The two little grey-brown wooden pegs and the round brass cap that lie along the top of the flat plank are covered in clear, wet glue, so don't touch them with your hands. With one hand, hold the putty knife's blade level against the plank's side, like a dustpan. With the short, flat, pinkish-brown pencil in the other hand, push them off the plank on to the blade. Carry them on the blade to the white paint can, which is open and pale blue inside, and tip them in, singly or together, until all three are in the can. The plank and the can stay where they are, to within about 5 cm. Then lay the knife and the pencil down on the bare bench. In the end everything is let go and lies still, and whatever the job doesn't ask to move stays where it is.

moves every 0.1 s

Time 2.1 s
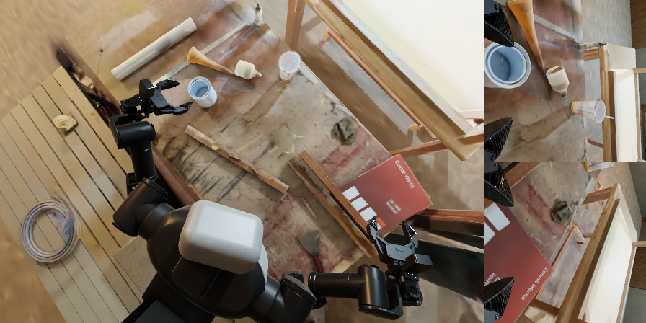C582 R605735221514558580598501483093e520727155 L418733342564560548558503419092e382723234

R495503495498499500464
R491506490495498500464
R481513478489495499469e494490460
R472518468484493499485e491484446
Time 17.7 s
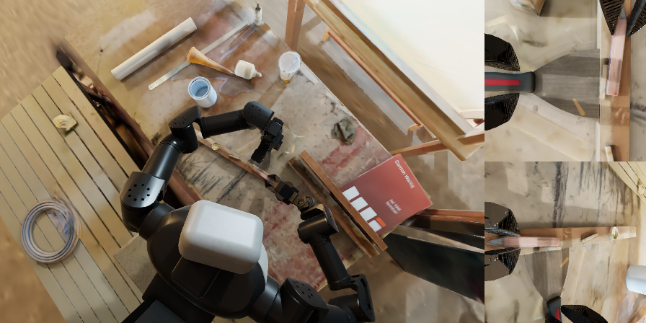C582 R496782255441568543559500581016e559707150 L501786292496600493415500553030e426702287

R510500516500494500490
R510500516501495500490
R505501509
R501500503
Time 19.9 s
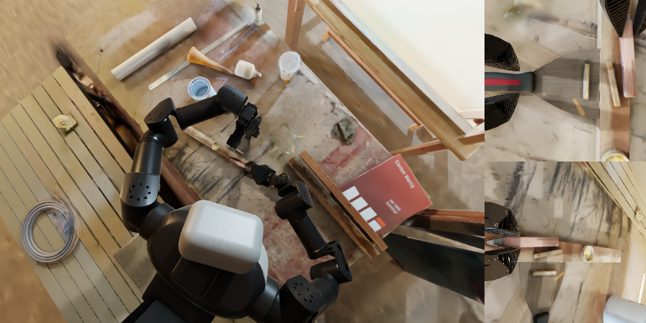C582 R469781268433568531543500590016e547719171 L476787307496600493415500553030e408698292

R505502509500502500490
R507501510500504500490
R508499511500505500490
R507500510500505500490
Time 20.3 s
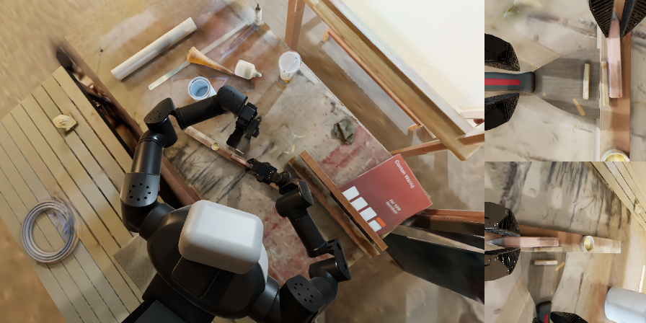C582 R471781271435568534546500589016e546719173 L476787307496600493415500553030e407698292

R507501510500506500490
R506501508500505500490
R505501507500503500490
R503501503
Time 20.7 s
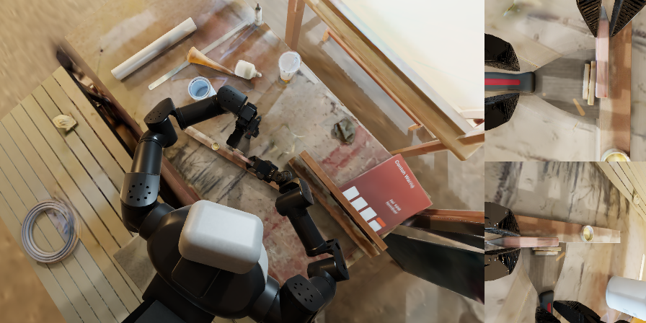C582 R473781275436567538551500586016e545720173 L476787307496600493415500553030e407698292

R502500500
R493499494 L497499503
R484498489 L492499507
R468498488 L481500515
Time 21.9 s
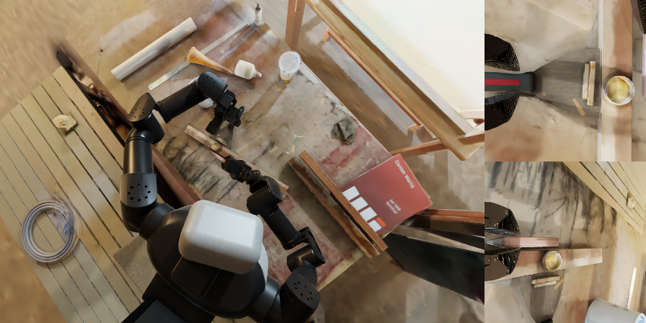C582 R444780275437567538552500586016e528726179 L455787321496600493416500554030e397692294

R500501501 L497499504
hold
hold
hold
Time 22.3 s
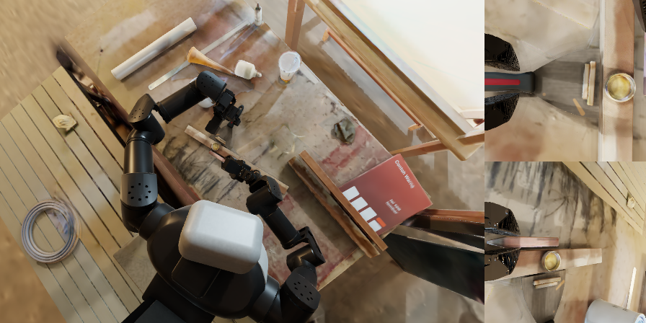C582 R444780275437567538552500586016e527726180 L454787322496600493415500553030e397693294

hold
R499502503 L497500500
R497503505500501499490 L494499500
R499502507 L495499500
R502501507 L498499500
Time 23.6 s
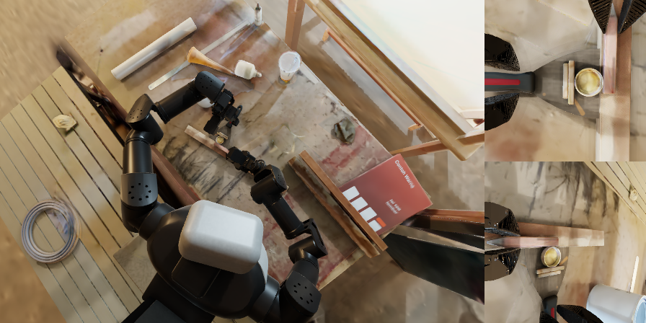C582 R449782286438568539553500585016e529724188 L453787322496600493415500553030e396692294

R504499506
R502499503
hold
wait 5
R502498497 L501497502
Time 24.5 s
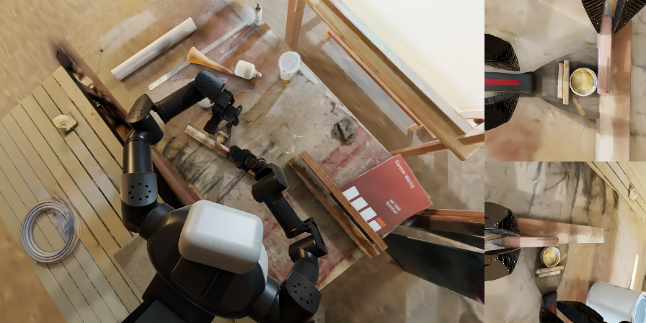C582 R450781287438568539553499585016e530724188 L453787322496600493415500553030e396692294

R504495494 L502494504
R509496494 L503490507500502500490
R511497495 L503488507500504500490
R514498495500501501490 L504488506500505500490
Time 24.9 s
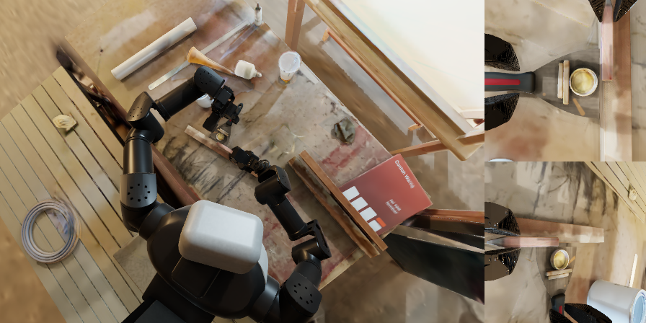C582 R453779286438568539553499585016e532723187 L453783323496600493417501556030e397691295

R511498496 L503490505500504500490
R512499497e512496497 L502492504500503500490
R513498499e513495499 L500493503500504501490
R517499501 L501493502500504501490
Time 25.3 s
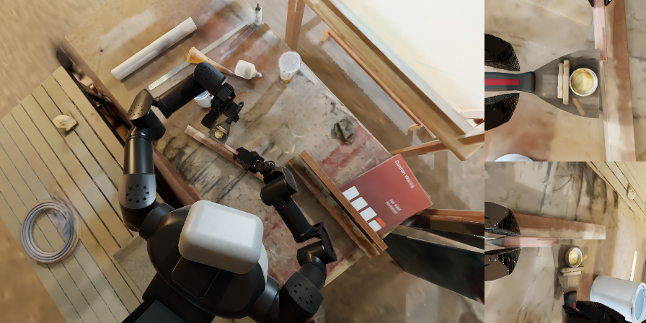C582 R459779285437567539553500585016e537722185 L454779325495600493421500561030e399689297

R515499500 L502493502500504500490
R511499500 L501495502500503500490e501490505
R511499500501500501490 L500494503501504500490e501488506
R513499500 L497491505501506501490
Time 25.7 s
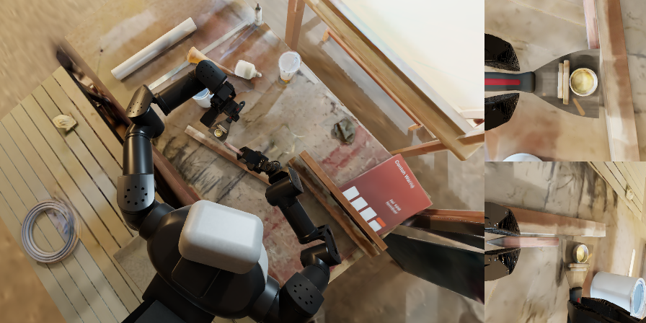C582 R464778285436566540553500585016e540721184 L454776325495600493424501565030e400686298

R517503499 L498489504500507501490
R516502499 L500489504501506501490
R512501500 L501492503501505500490
R513501500 L501492503500506500490e504487506
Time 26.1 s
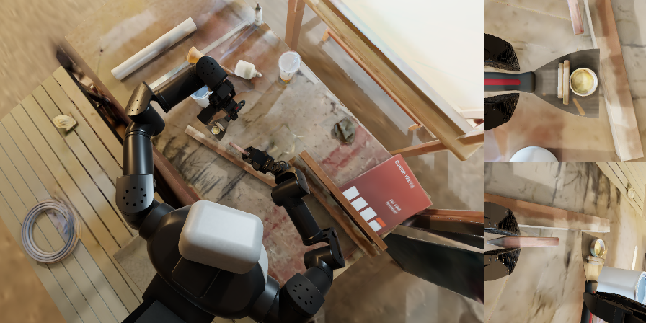C582 R469778285436566540553500585016e543720182 L454773326495600493430501571030e401683300

R513502499500500501490 L502490505500507500490e506483507
R516503500 L499488507501508501490
R517504499 L499488506501508501490
R512502499 L501491504501505501490
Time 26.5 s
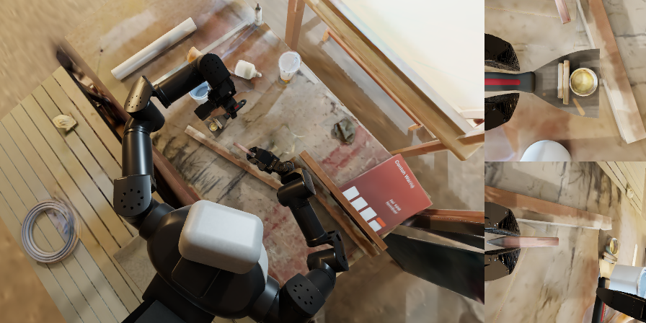C582 R474779285436565540553500585016e545719181 L454769328493600494438500578030e403678302

R512503499 L502492505501505500490
R513503499501500501490 L501492505500506500490e505484506
R517505499 L503490506500507500490e505480506
R517507497 L499489509502508501490
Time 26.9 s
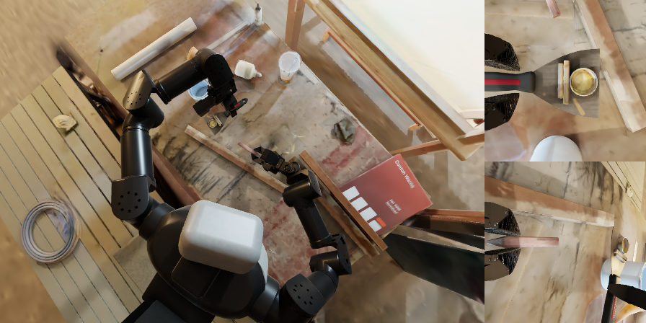C582 R480780285435564541553500585016e547718179 L454765329493600494445501583030e405673303

R511505498 L499493505501506501490
R511505498 L503493504500506500490
R512505498 L503491506500508500490e505483504
R515506498 L502490508501509501490
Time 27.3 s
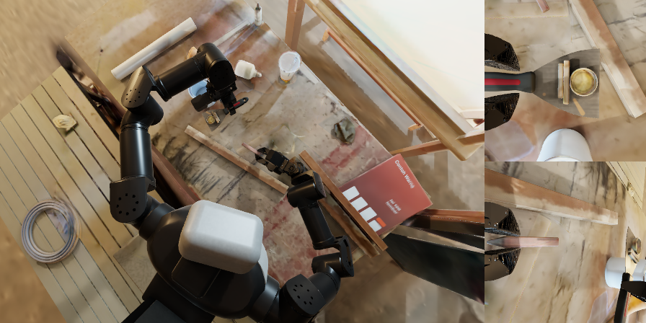C582 R484781285435564541553500585016e549717178 L455763331493600495453501588030e406669305

R515506498500501501490 L501491508502508501490
R512505498 L502491509501510501490
R509506497 L501490511500513501490
R506504498 L503490512501513500490
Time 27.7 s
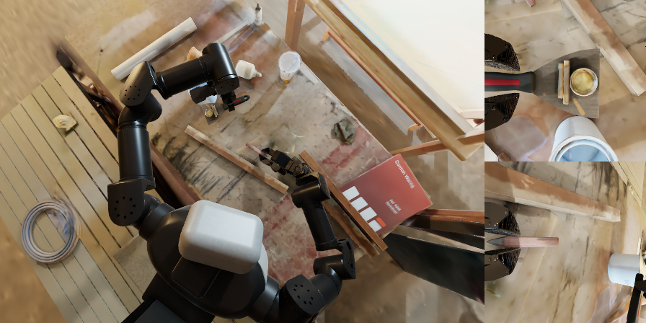C582 R488783284435564541554500584016e550717177 L455759335492600496467501594030e408663306

R504503498 L503492512501512500490e505473503
R502502499 L500494514501512501490e507472502
L496494518502512503490
L498496512502509502490
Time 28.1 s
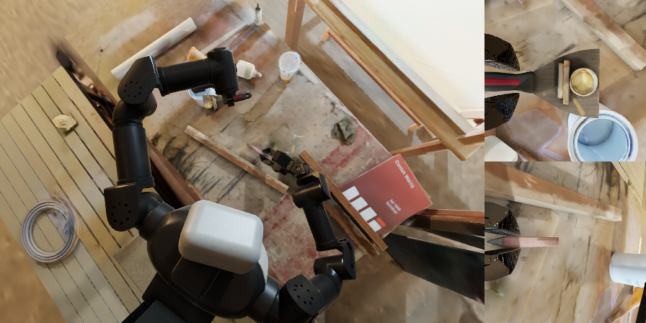C582 R489783284435564541554500584016e550717177 L456757340491600497482501598030e410655306

L500497510501508501490
L501498510501508501490
L501499511501507501490
L502499509500507500490e506489500
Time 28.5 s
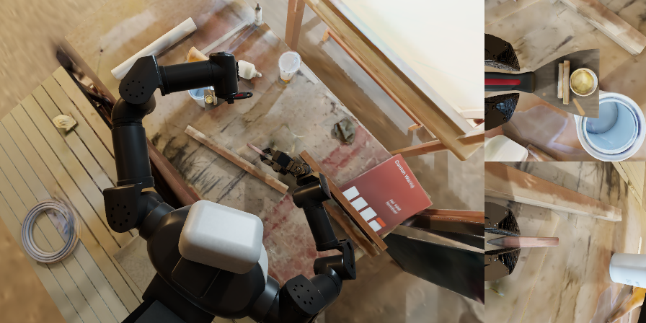C582 R489783284435564541554500584016e550717177 L458757343491600498493502600030e411652306

L500498510501506501490e505489500
L498497511502505501490
L500499508501503500490
L500499507501503501490
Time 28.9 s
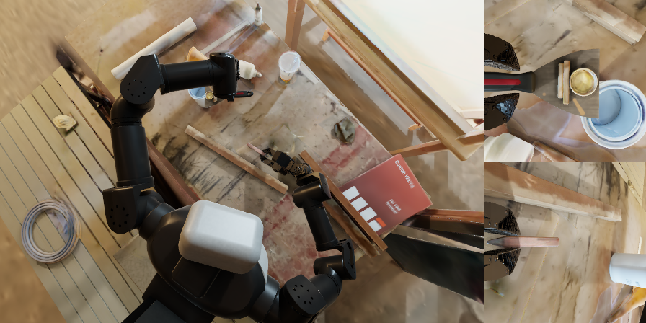C582 R489783284435564541554500584016e550717177 L458756345491600499500501600030e412650306

L499499508501503501490
L501499508501503500490
L500499508501503500490
L500499508501503500490
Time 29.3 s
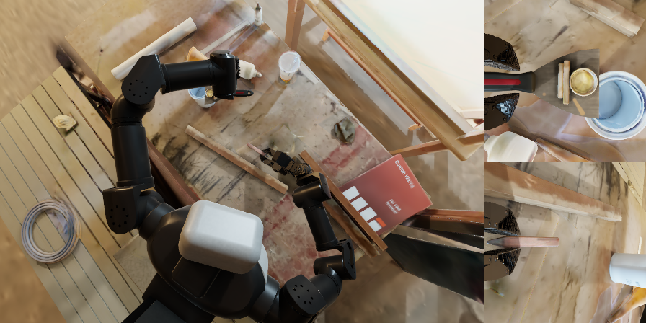C582 R489783284435564541554500584016e550717177 L458757347491600499504501600030e413650306

L500499508501503501490
L500499508501503501490
L501499508501503500490
L500499507501503500490
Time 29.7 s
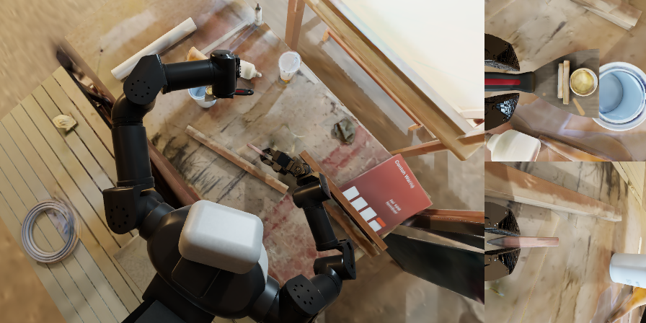C582 R489783284435564541554500584016e550717177 L458757349491600499509501600030e414649306

L500499507
L501499508501503501490
L501499508501503501490
L500499506
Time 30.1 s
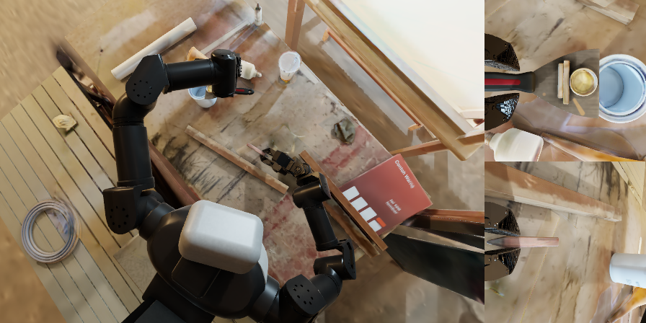C582 R489783284435564541554500584016e550717177 L459757350490600500512502599030e414649306

L499498505
L500498504
L500498503
L500499503
L500499504
L500499503
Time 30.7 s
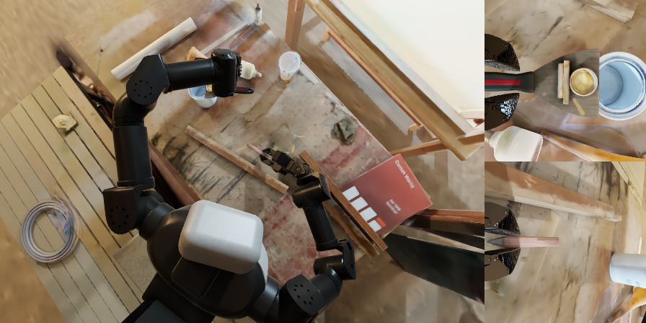C582 R489783284435564541554500584016e550717177 L458757351490599500513501599030e414649306

hold
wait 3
L497500501500501498490
L494500502500501496490
L489500502499500495490
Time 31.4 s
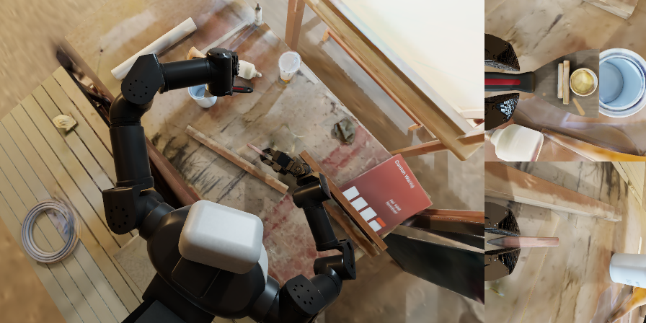C582 R489783284435564541554500584016e550717177 L457757352494600501514500599030e411649306

L489500501499500495490
L491498501499500493490
L494495500498500490490
L496490501498499487490
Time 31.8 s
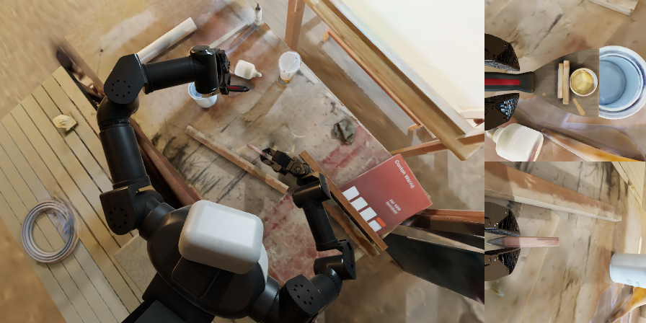C582 R489783284435564541554500584016e550717177 L454755352505600499514501599030e400649305

L497487500498499485490
L497485500498500485490
L496484500498500485490
L496483501498499485490
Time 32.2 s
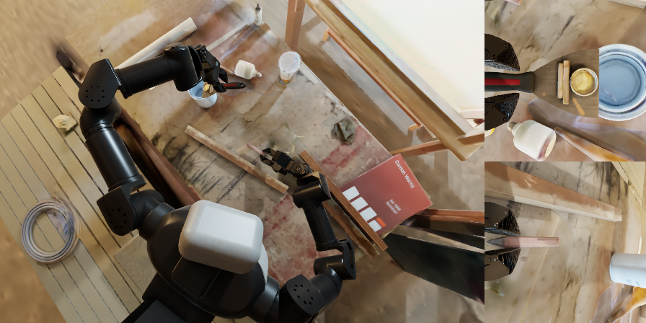C582 R489783284435564541554500584016e550717177 L453750353527596496514500599030e385649301

L494484501498499485490
L494485501498500485490
L492485501498500485490
L494491502499499491490
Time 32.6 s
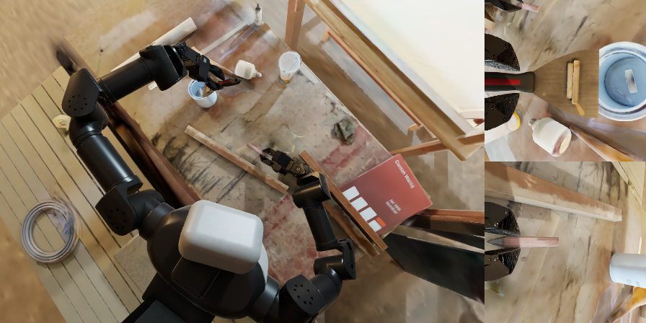C582 R489783284435564541554500584016e550717177 L451744353545589494514500599030e374652296

L496499501499498498490
L502500499
hold
hold
